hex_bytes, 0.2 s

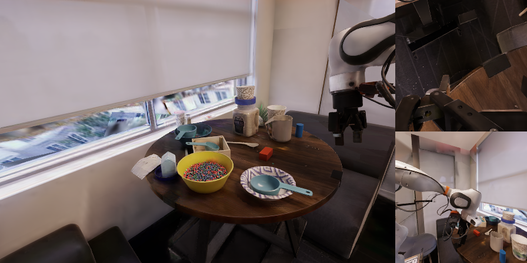R 455 304 545, 0 94 -34, -91 -14 -38, 87. Camera 392, -3 38 92, 100 8 0

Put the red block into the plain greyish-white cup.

71090C7B478C7E89AF00A
